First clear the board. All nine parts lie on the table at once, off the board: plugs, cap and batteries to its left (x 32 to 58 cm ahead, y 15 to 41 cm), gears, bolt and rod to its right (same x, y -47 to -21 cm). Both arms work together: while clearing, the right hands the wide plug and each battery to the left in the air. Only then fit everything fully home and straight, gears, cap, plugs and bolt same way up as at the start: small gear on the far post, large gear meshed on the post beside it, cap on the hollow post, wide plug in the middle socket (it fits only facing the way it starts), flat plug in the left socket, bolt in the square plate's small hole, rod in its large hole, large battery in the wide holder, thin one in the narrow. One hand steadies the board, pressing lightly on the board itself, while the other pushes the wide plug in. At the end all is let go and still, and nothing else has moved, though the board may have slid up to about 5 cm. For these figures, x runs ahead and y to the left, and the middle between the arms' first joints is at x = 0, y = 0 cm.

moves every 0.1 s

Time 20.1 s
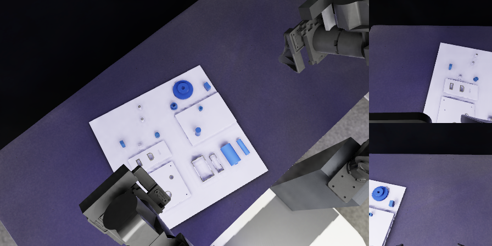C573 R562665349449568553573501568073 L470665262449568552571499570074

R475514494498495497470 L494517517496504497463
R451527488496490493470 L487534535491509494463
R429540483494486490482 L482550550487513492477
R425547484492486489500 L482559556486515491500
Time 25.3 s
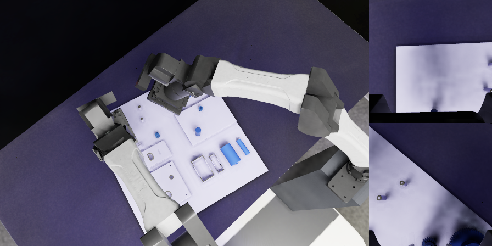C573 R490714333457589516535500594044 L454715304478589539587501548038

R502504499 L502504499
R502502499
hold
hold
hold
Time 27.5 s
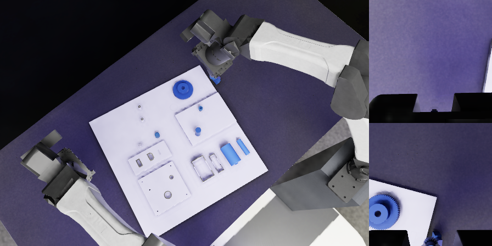C573 R520707354474593527571500570013 L429711279469590531572501569007

R552479560506501507490 L501522507501505500493
R538498545505497506490 L498515507501504500493
R524514531505495505490 L499512506501504500493
R506520514504494505490 L500511505501503500493
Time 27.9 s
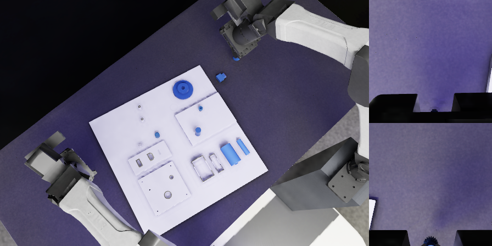C573 R539711372475592530576499565013 L429715280469589532573501568007

R492517505504494506490 L502510504500503499493
R485508505505495507490 L503509503500503499493
R486505506505496506490 L503508503500503499493
R489503505504497504490 L503508502500503498493
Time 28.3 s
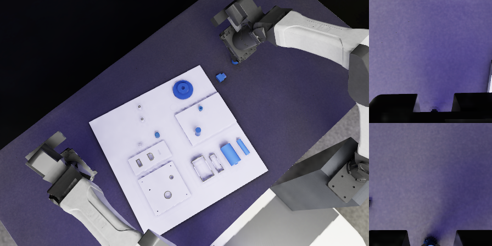C573 R538716372472591532574499567013 L429716280468589533573501568007

R491503503503497503490 L503507502499503498493
R493502501502497502490 L502506502499503498493
R495502500501497501490 L502504501
R496502499
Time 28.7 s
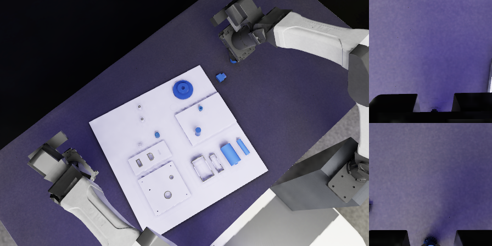C573 R537716373470590533574499568013 L429718280470590533575501566007

R496502499 L500498501
R495501499
R496501498
R497501498
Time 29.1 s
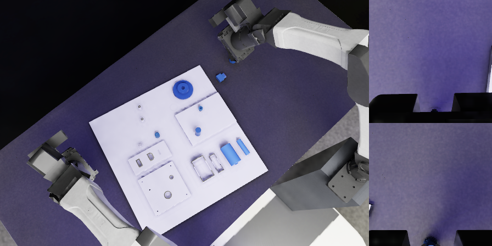C573 R536716373469589533572499569013 L429718281471590533575500566007

R498501499
hold
hold
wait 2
R501501500499501500530
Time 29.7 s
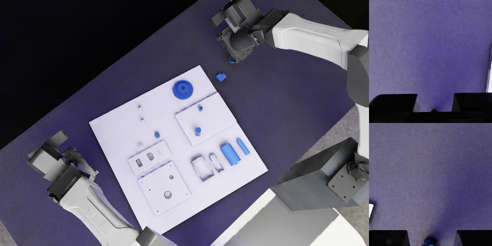C573 R536717373469589533572499570013 L429718281471590533575500566007

R501501500499501500530
R501501500499501500527
R501499500500501500506
R500493501
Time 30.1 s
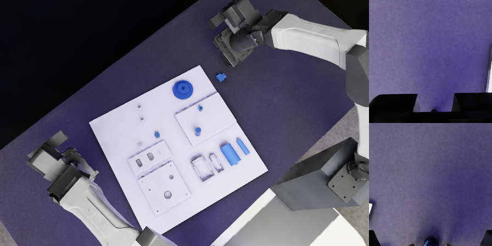C573 R536718372469590532572500570043 L429718281471590533575500566007

R500489500
R501485501
R501481501
R498467500
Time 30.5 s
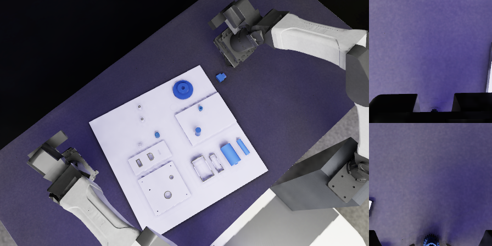C573 R537718372471591531572500570042 L429718281471590533575500566007

R494453500
R475453487503494503505
R457459471503487503505
R445470454502482503500
